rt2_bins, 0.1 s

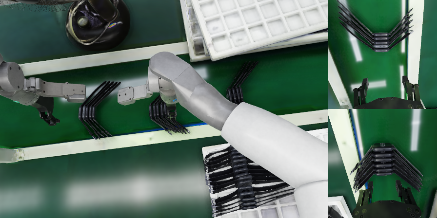R 496 -26 64, 0 0 -100, 100 -4 0, 49. L 521 308 127, 0 0 -100, -100 4 0, 72. Camera 295 -39 863, 24 5 -97, -11 -99 -8

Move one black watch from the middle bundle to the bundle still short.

0 128 130 126 128 128 128 84 128 128 128 128 128 128 1
